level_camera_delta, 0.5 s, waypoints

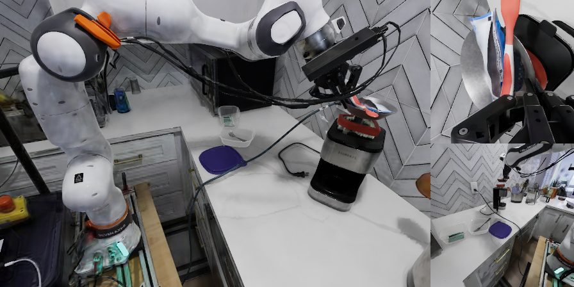R 347 248 534, 59 80 -11, -80 60 7, 5. Camera 593, -1 57 82, 100 2 0

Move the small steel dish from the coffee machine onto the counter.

R506493504500499499495
